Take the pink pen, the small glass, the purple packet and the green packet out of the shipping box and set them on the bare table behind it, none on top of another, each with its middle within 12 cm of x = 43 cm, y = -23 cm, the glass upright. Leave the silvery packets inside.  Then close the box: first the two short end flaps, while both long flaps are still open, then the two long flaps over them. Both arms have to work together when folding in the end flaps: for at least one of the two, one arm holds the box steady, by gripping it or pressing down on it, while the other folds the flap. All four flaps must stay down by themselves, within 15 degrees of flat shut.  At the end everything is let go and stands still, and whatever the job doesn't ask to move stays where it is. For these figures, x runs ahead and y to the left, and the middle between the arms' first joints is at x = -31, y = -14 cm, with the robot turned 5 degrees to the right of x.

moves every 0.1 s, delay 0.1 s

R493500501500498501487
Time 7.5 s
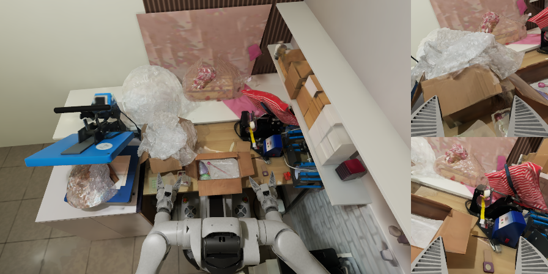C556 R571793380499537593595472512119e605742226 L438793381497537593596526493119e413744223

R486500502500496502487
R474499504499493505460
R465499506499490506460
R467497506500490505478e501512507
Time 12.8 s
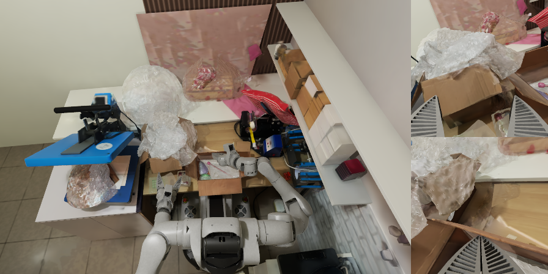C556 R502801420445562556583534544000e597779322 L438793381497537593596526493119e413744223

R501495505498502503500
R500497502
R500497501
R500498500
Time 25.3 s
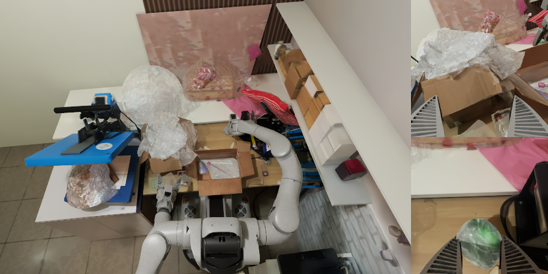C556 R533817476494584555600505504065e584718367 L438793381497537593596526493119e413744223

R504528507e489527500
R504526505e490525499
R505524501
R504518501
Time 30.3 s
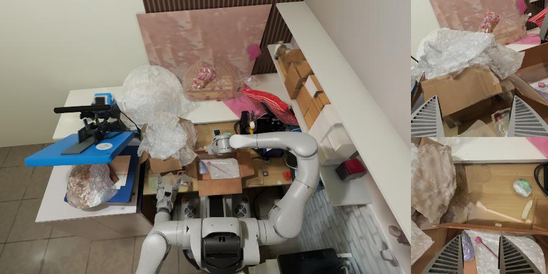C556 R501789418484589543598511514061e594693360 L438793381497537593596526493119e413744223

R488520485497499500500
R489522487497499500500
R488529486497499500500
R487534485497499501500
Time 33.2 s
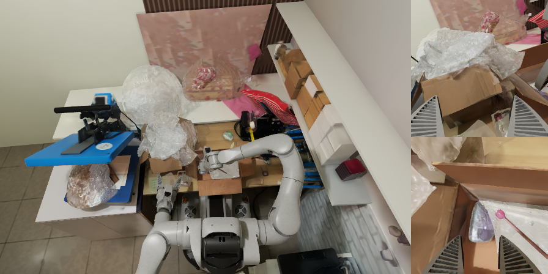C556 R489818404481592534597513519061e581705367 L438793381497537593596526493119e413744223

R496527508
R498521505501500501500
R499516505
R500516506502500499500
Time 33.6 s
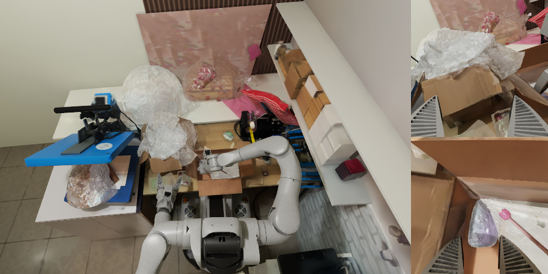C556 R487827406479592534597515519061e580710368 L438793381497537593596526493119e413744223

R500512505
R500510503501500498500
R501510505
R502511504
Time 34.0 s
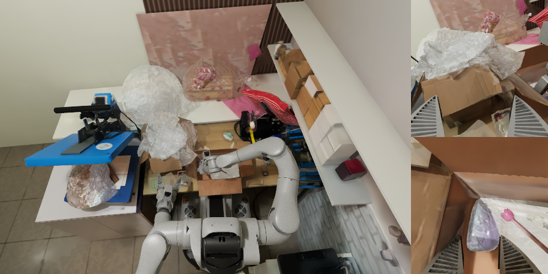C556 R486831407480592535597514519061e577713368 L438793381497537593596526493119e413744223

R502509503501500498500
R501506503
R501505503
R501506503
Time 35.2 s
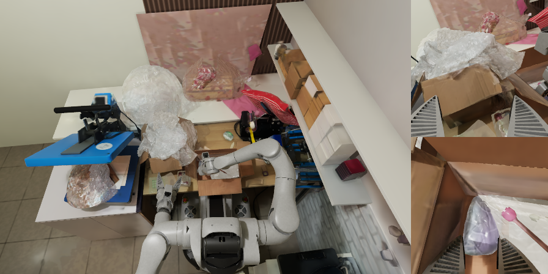C556 R486836408483592535598511519054e574716369 L438793381497537593596526493119e413744223

R502500502501500500492
R501500501501500500492
R500499501500500500495
R500500501500500500495
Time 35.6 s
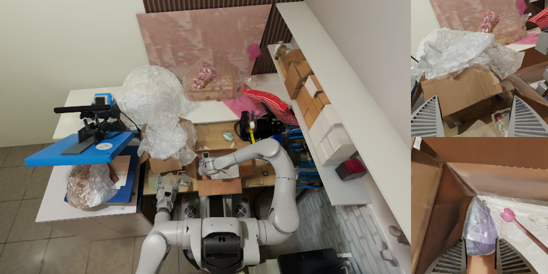C556 R486836408483592536598511519049e574716369 L438793381497537593596526493119e413744223

R500500500500500500506
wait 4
R501494498
R501488497500500501500
R502481496500500503500
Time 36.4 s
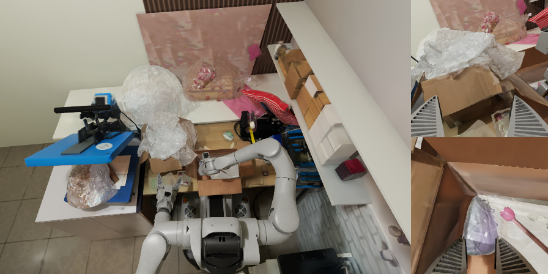C556 R487835407483592536597511520048e575715369 L438793381497537593596526493119e413744223

R502477495499500504500
R503466493500500503500
R504458489501500503500
R506449487503500502500
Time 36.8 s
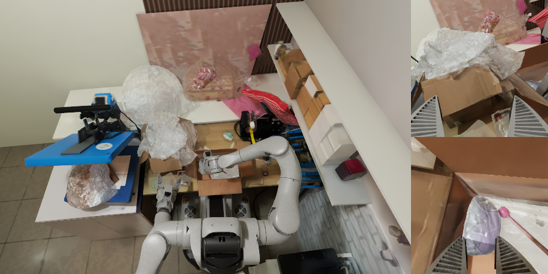C556 R488825404479591535597514520048e581709367 L438793381497537593596526493119e413744223

R508443488504500501500
R508440496505500501500e522470487
R509439503506500501500e522472485
R510442513506500501500
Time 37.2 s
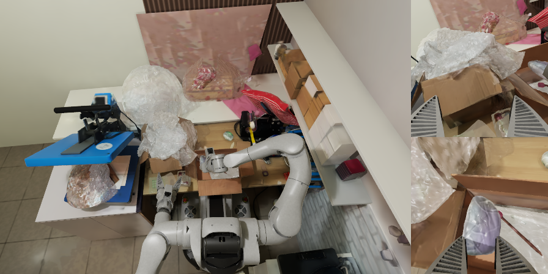C556 R491803400477589540596515522048e589697363 L438793381497537593596526493119e413744223

R509444523507500502500
R510449533508500502500
R511454537507501501500
R511470540506501501500
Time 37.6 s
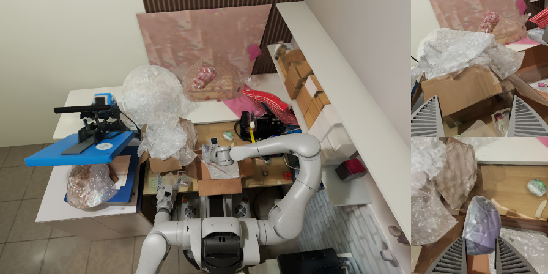C556 R495783410476584548596515523048e596689358 L438793381497537593596526493119e413744223

R510486538504500501500
R512497536503500500500e501498498
R508499523e498495499
R506504522502500499500
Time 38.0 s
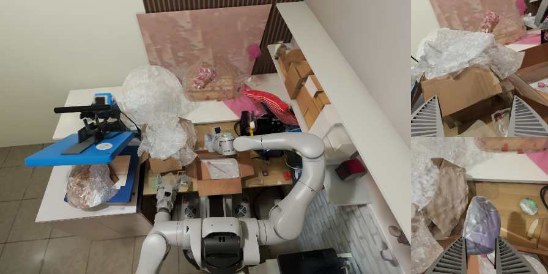C556 R499778424475581553596514523048e598687356 L438793381497537593596526493119e413744223

R508512527
R510518530500500498500
R507514520
R507515519
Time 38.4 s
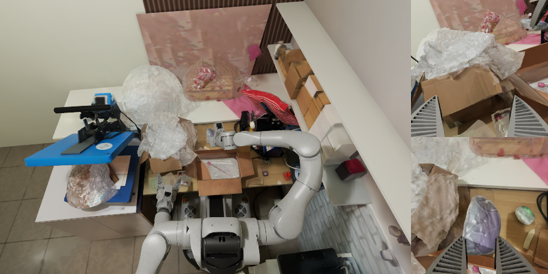C556 R502781435477581554597513522048e597689358 L438793381497537593596526493119e413744223

R509520524
R510523528500501499500
R507517518
R506518518
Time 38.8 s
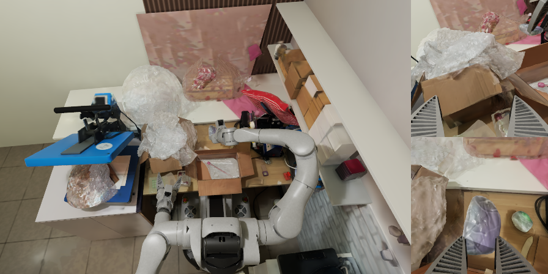C556 R505787444478580555597512522047e594693360 L438793381497537593596526493119e413744223

R508520524499500498500
R511524528
R507517518e495518506
R507519517e495521506
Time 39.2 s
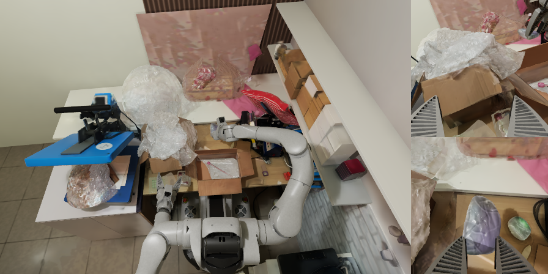C556 R508794454479581555597510521047e591698363 L438793381497537593596526493119e413744223

R508523522500500499500
R508527525
R505519514
R505523512499500498500
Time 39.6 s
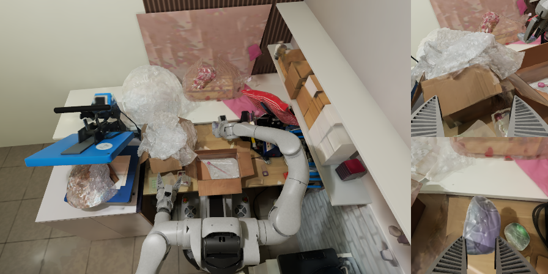C556 R511801463480581556597510521047e588705365 L438793381497537593596526493119e413744223

R504529516
R504534516e487530506
R502536512e488533504
R500541508
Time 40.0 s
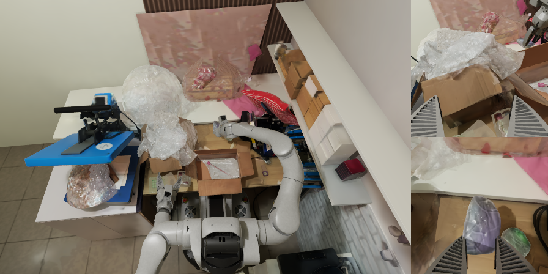C556 R512810470481581556597508521047e583713367 L438793381497537593596526493119e413744223

R499537505
R498534504
R499532504
R499529503
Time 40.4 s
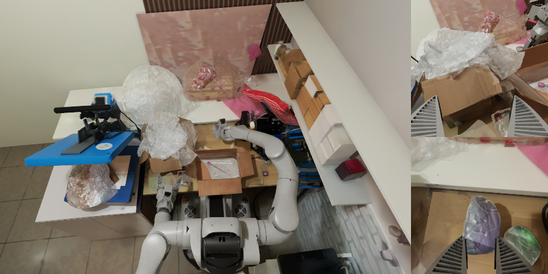C556 R512823473481581555597508521047e579722368 L438793381497537593596526493119e413744223

R499522503
R500518502
R500515501e496516498
R500513500e497515498
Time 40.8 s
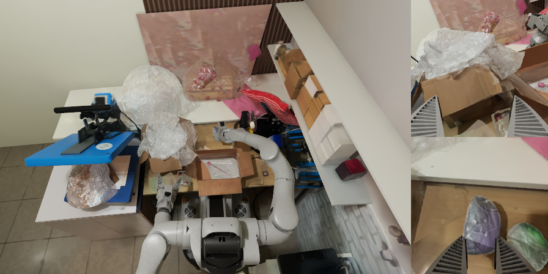C556 R511830475481581555597508521047e575728368 L438793381497537593596526493119e413744223

R502513498
R502510498
R499507498
R499507498
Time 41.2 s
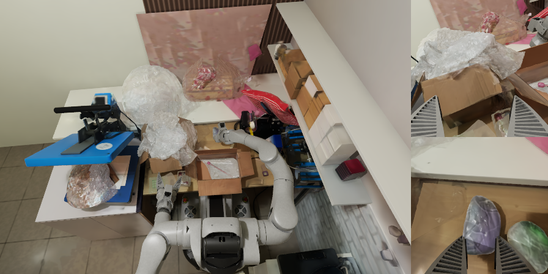C556 R512834475481581555597508521047e574732367 L438793381497537593596526493119e413744223

R499507499
R500507500
R500506500
R500504500500500500514
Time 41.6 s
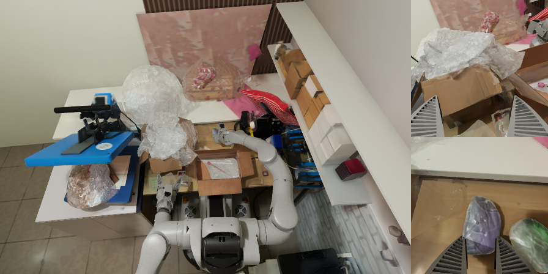C556 R512836475481581555597508521047e573733367 L438793381497537593596526493119e413744223

R500502500500500500514
R501502500500500500509
hold
hold
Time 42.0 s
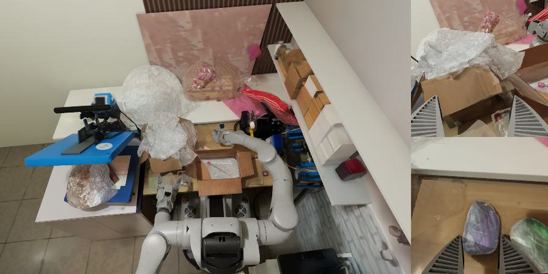C556 R511836475481581555597509521060e573734367 L438793381497537593596526493119e413744223

hold
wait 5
R500493498
R500486497
R501468495
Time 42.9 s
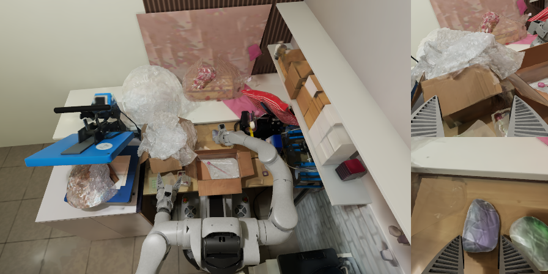C556 R512836474481582555597508522060e575732367 L438793381497537593596526493119e413744223

R500453491
R500443485
R500441479499500500500e528471496
R499445471498499499500e527476494
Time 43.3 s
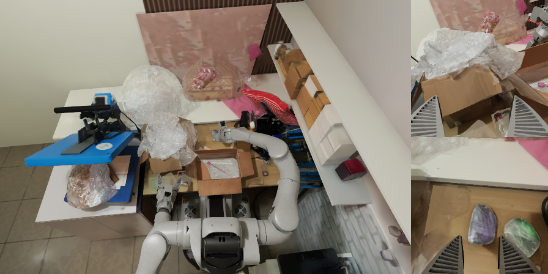C556 R512819468481582554597508521060e583722367 L438793381497537593596526493119e413744223

R502455461496498498500
R500457456495497499500
R499455457496497499500
R499456456496497498500
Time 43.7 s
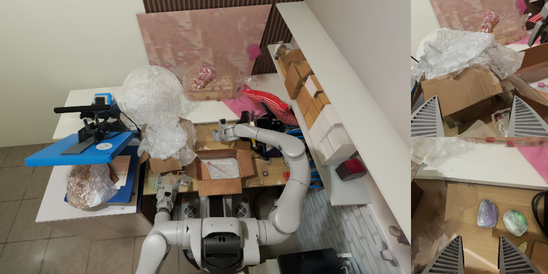C556 R512802453482585549597507523060e592712364 L438793381497537593596526493119e413744223

R499456455495496498500
R498465460496497499500
R498474465497497499500
R498479465497498498500
